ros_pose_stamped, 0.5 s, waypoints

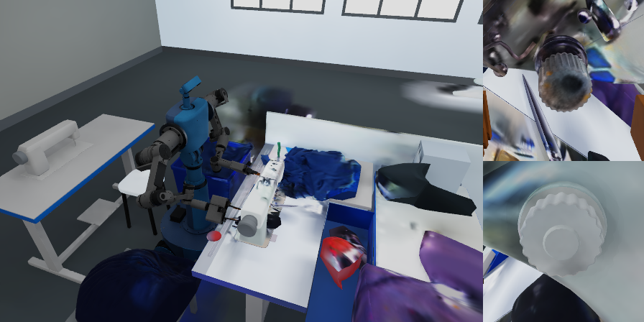R 437 -358 88, 100 0 0, 0 -78 -62, 53. L 439 -25 122, 99 -12 -1, -8 -71 70, 43. Camera 870 -1473 1241, -28 78 -56, 94 34 0
right_pose: {position: {x: 0.4373, y: -0.3580, z: 0.0880}, orientation: {x: -0.669, y: 0.233, z: -0.666, w: 0.234}}
right_gripper: {position: 0.0528}
left_pose: {position: {x: 0.4394, y: -0.0250, z: 0.1215}, orientation: {x: 0.673, y: 0.230, z: 0.632, w: 0.306}}
left_gripper: {position: 0.0432}

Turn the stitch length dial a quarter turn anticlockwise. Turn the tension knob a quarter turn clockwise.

right_pose: {position: {x: 0.4621, y: -0.3555, z: 0.0863}, orientation: {x: -0.665, y: 0.239, z: -0.668, w: 0.233}}
left_pose: {position: {x: 0.4648, y: -0.0312, z: 0.1210}, orientation: {x: 0.668, y: 0.229, z: 0.639, w: 0.306}}
left_gripper: {position: 0.0423}
